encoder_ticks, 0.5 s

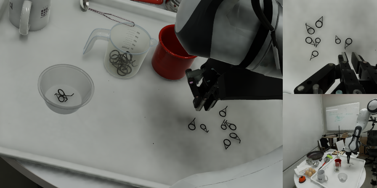R joints -7 28 1 -140 -5 169 -19, 468 -36 61, 0 0 -100, -33 94 0, 15. Camera -93 177 705, 64 -11 -76, 14 -95 26
1972,2369,2063,454,1992,3972,1832,15

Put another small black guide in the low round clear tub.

1980,2434,2055,478,1989,4012,1836,15
